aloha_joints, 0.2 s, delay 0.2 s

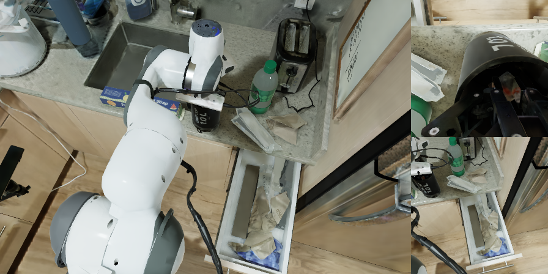R joints 5 39 5 -71 -2 112 -2, 741 118 141, 4 3 -100, -18 98 2, 20. Camera 274 -125 942, 39 20 -90, 46 -89 0
[0.085, 0.673, 0.094, -1.244, -0.043, 1.956, -0.030, 0.23]

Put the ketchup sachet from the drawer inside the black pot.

[0.089, 0.658, 0.094, -1.235, -0.072, 1.939, 0.001, 0.00]
